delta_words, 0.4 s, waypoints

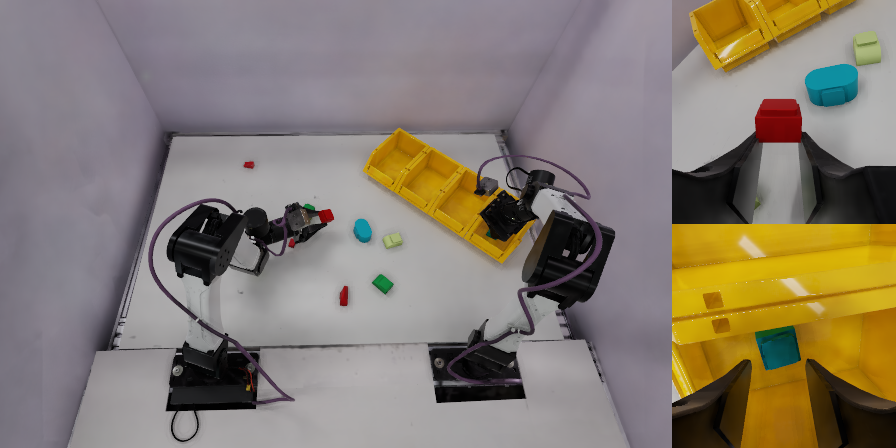R 465 886 521, -16 91 39, 72 -16 67, 42. L -31 855 529, 92 2 40, 38 29 -88, 31. Camera 931, 1 86 51, 100 -1 0

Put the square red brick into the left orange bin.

R up 27 near 5 tipaway 0 close 1 L right 0 tipaway 0 close 31
